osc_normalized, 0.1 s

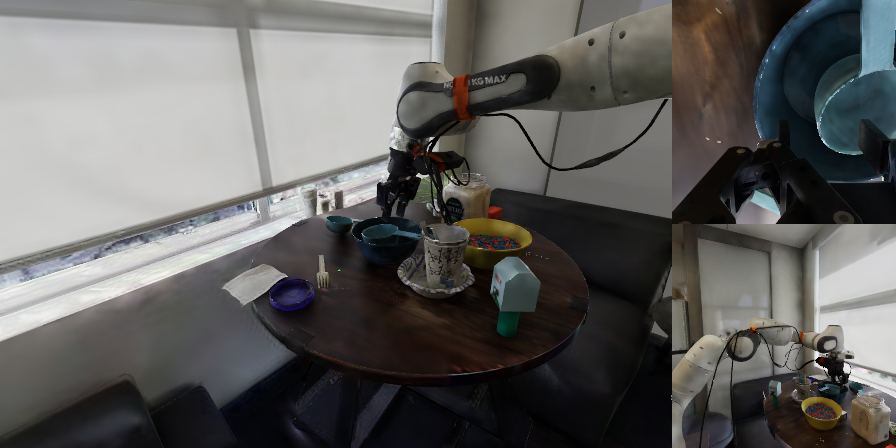R 776 -3 91, 17 7 -98, 4 100 8, 55. Camera 307 623 401, 68 -62 -39, -69 -72 -6

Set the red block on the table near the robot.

[-0.040, -0.132, 0.082, -0.022, 0.005, 0.151, -0.27]
